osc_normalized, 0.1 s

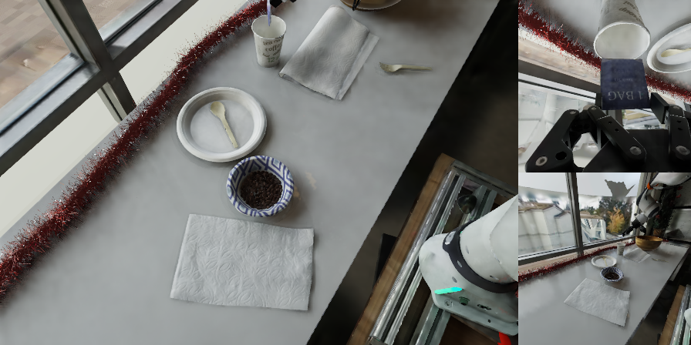R 631 -276 209, 56 43 -71, -60 80 0, 64. Camera 260 346 735, 25 -37 -90, -84 -55 0

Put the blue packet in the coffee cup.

[0.000, 0.001, -0.055, 0.000, 0.000, 0.000, -0.45]
